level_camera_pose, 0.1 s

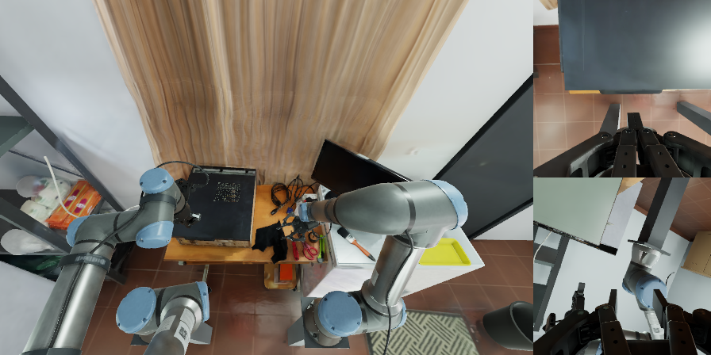R 89 853 413, -92 13 -38, 40 36 -84, 41. L -275 731 384, 0 99 12, 100 0 -3, 1. Camera 1075, 2 76 65, 100 -3 0
R522713353408513462540536416041 L431683346500599512600500497001

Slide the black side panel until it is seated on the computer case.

R531719354430542443570529435040 L437691342500600506600500497000
